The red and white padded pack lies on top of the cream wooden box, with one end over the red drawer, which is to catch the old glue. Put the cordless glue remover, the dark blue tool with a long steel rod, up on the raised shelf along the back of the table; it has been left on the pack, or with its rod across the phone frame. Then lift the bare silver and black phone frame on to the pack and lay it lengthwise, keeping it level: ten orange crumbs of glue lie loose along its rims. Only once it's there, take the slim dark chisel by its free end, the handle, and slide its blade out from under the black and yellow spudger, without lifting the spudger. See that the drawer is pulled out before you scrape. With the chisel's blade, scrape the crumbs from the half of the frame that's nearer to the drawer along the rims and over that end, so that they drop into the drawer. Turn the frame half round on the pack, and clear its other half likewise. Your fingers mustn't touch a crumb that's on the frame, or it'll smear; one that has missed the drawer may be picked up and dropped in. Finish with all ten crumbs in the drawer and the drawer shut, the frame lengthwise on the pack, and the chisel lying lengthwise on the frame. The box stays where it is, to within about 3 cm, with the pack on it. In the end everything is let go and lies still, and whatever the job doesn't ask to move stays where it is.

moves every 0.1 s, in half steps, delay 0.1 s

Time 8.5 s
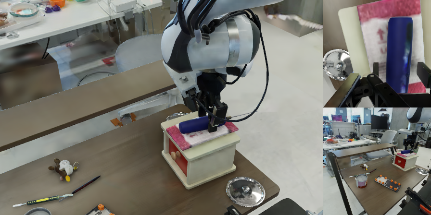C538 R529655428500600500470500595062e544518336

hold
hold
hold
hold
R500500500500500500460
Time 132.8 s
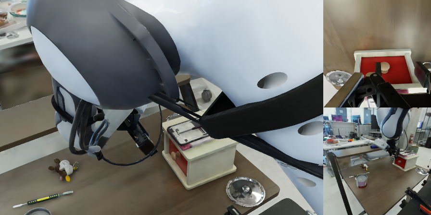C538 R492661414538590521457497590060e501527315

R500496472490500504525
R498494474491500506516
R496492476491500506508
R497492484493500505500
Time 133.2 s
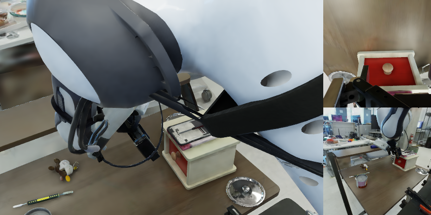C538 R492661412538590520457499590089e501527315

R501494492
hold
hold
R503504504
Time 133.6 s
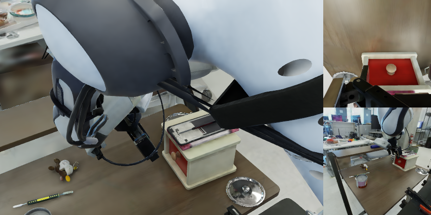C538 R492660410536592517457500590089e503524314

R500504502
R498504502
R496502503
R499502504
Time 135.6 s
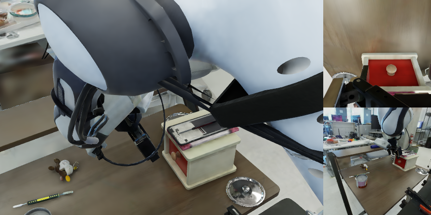C538 R492660410536592517457501590089e503525315

hold
hold
hold
hold
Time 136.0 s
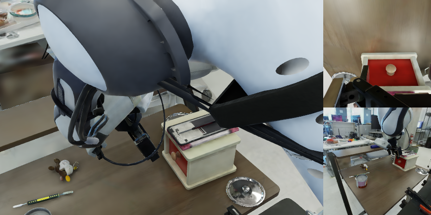C538 R492660410536592517457500590089e503525315

done
